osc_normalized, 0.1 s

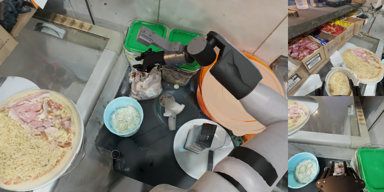R 435 -339 258, 68 39 -63, 53 -85 5, 25. L 365 421 451, 74 -33 -59, -40 -92 1, 70. Camera 123 -92 885, 29 -25 -92, -67 -74 0

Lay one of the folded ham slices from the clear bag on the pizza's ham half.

[0.057, 0.036, -0.038, -0.078, 0.024, 0.162, 0.30, 0.000, 0.000, 0.000, 0.000, 0.000, 0.000, -1.00]
